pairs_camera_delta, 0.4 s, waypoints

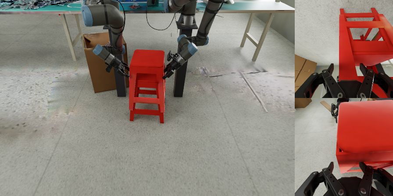R 123 -176 1465, -64 54 54, 10 -64 76, 87. L -137 -189 1489, 75 56 36, 11 -64 76, 88. Camera 553, -1 -76 -64

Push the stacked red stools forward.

R: position x=+34 y=-13 z=-19 rotation rx=+0.1 ry=-0.5 rz=+0.7 grip=+1 | L: position x=-37 y=-14 z=-9 rotation rx=-0.1 ry=+0.2 rz=-0.3
